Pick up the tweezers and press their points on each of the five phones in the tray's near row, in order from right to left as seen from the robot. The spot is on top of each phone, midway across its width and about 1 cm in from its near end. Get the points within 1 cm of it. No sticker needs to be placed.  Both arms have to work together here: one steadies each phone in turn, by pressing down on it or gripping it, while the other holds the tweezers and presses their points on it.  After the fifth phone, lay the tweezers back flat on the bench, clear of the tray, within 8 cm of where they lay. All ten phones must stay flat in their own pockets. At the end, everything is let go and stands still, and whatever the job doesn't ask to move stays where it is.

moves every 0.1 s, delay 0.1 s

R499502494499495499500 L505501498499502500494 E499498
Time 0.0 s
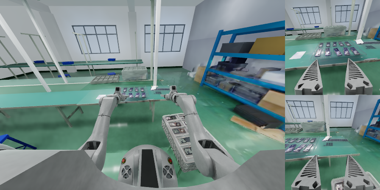C530 R564612441500544590600500499119e555591283 L445613441497545589600503502119e436590284 E500530

R498503488499491498500 L510502495498504499494
R499508476497483497494 L519503490496507499484
R496512468496476496494 L526504486495510499487
R503513463496474494493 L529505485495511498481
R503513461496473493500 L529506484494511498487
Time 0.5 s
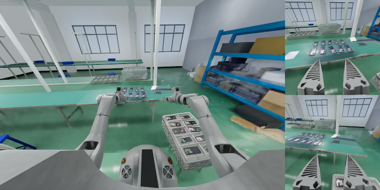C530 R560615429473548583594497533110e573592280 L455614436509550586599501489091e433589284 E500530

R504512461496473493493 L530506484494511499480
R503514462496472493495 L529503485494511499486
R502514462496472493493 L529503484494512498480
R503511463496472494500 L528503485495512498487
R503507465497472494494 L528504485495511499481
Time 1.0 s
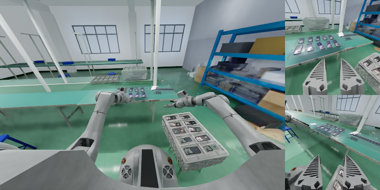C530 R558622408441558556565494576098e598584278 L471617427528558576595495468056e428586287 E500530

R504506466497473494500 L528504484494511499487
R503505467497473494493 L528504484494511498480
R503505468498472494495e510473529 L527504485494511498487
R502503469498472495493e519460530 L529505485494511499480
R505498472499473495500 L528504485494511499487
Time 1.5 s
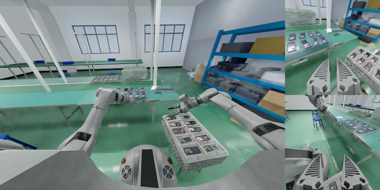C530 R554630388428566519523497597088e605573287 L486619420543564564587489452023e424581292 E500530

R512493478500474495494 L528503485494511498481
R512492477500473495500e508429545 L526503486494511498488
R515490482502476490500e506435538 L527503486494511499500
R522488488504478485500e508438530 L527502487495511499500
R523484499506485480500e516437517 L528501487495511498500e495478518
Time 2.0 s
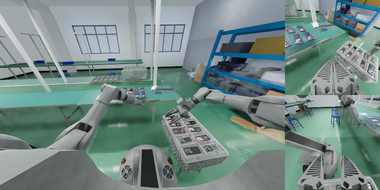C530 R552636371432573487485504599081e611554299 L503623410557569544574480435000e422573300 E500530

R517482510508492478500e520442507 L528501487495511498500e497477519
R506480515508498481500 L522500491496510499500
R501488509506500483500 L524499491496510498500
R501495504505500485500 L519498494497507498500
R500496503504500488500 L513497497498505499500
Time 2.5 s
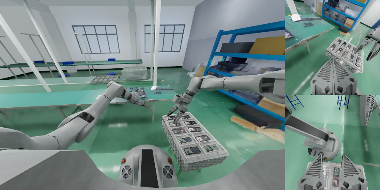C530 R557632373461592491479501598081e616535302 L515625403566571527561472426000e422564308 E500530

R501497502502500494500 L509497498499503499500
R501498503e499492502 L504496501
Re499494502 L503497500
R498496504 L503497500
R497497502 L503497500
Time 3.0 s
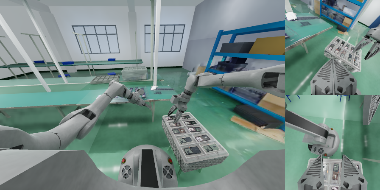C530 R558631374467594492479501598081e616531303 L517624403566571525559471425000e423562310 E500530

R498499501 L501498500
hold
hold
B505502499
B509504498
B514506498
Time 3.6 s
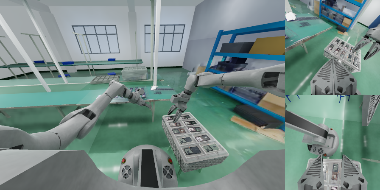C530 R557631374467594492479501598081e616531303 L518624403567570525558471424000e423562311 E500530

B517508498
B519509498
B520510497
B520510498
B520510497
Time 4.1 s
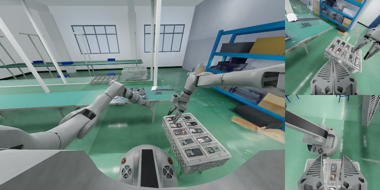C531 R558635375467594492479501598081e618535304 L518628403567570525559471425000e424566310 E500530

B520510497
B520510497
B520510498
B520510498
B520510498
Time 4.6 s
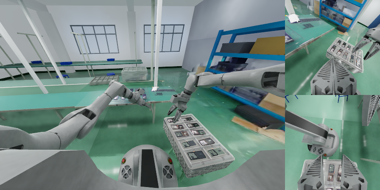C530 R554634379467594493480501598081e613533307 L515626408567570524558471424000e420564317 E500530

B520510498
B520510497
B520510497
B520510497
B520510498
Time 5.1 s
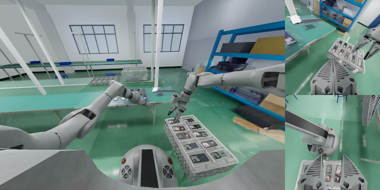C531 R560638372467594492479501598081e619538300 L520631400567570524558471424000e425569308 E500530

B520510498
B520510498
B521510497
B521510497
B521510497
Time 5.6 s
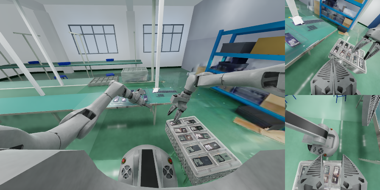C530 R557628375467594492479501598081e616528304 L518621404567570524558471424000e423559312 E500530

B520510498
B520510498
B520510498
B520510497
B520510497
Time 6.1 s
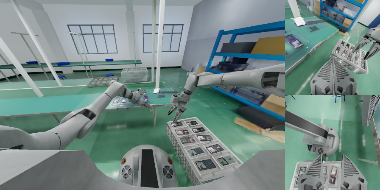C529 R557628376466594493481501598081e614528304 L518621406567570523557471423000e421559316 E500530

B520510497
B520510497
B520510498
B520510498
B520510498
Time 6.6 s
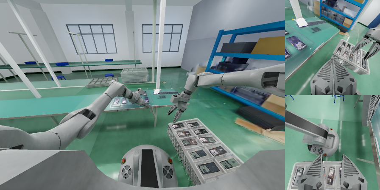C530 R555633375466594493481501598081e613533302 L516625404567570523557471423000e420563313 E500530

B520510498
B520510497
B520510497
B520510497
B520510498
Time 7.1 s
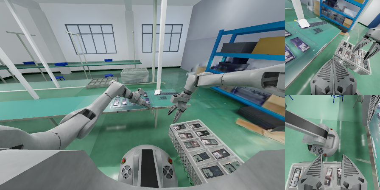C530 R557633372467594492480501598081e616533301 L517625401567570524558471424000e422563309 E500530

B520510498
B520510498
B520510497
B520510497
B521510497
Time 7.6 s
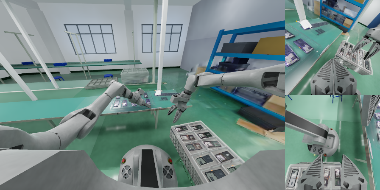C530 R558630376467594493480501598081e616530304 L518622404567570524558471424000e423561313 E500530

B521510498
B521510498
B520510498
B520510497
B520510497
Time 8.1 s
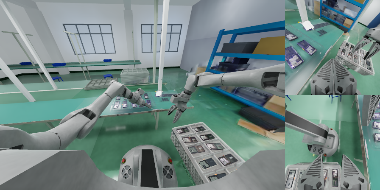C531 R557633375466594493481501598081e615533303 L518625404567570523557471423000e422564313 E500530

B520510497
B520510498
B520510498
B520510498
B520510497
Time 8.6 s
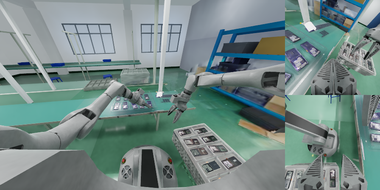C530 R552633372467594493480501598081e611533300 L512625401567570524558471424000e417563309 E500530

B520510497
B520510497
B520510498
B520510498
B520510498
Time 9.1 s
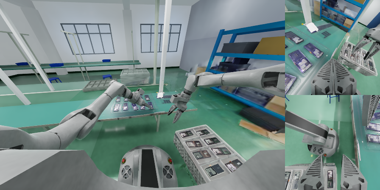C530 R557633375467594492479501598081e617533303 L518625403567570525558471424000e423564311 E500530

B520510497
B520510497
B520510497
B520510498
B520510498
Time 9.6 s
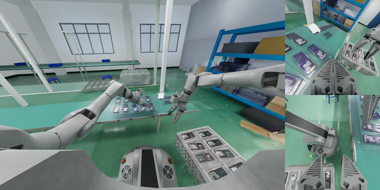C531 R559637375467594492479501598081e618537303 L519630403567570524558471424000e425568311 E500530

B520510498
B520510497
B520510497
B520510497
B520510498
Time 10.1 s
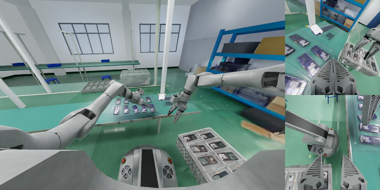C531 R556633376467594493480501598081e614533304 L516625405567570524558471424000e421564314 E500530

B520510498
B520510498
B520510497
B520510497
B520510498
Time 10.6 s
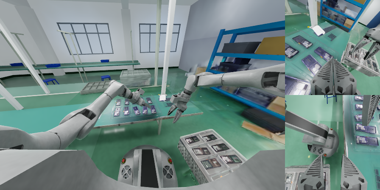C530 R557631375467594492479501598081e616531304 L517623403567570525559471424000e423562311 E500530

B520510498
B520510498
B520510497
B520510497
B520511497
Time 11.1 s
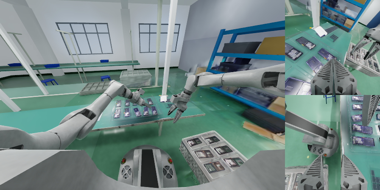C530 R558634375467594492480501598081e617534303 L518627404567570524558471424000e424565312 E500530

B520511497
B520511498
B521510498
B521510498
B520510497
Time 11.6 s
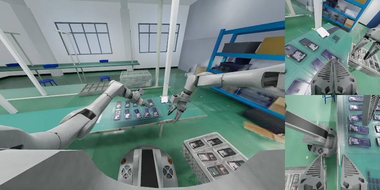C530 R558627378467594493480501598081e617527307 L518619407567570524558471424000e424558316 E500530

B520510497
B520510498
B520510498
B520510498
B520510497
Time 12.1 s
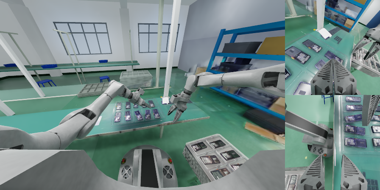C530 R558632375467594492479501598081e617532304 L518624404567570524558471424000e424563312 E500530

B520510497
B516508498
B511506499
B507504499
hold
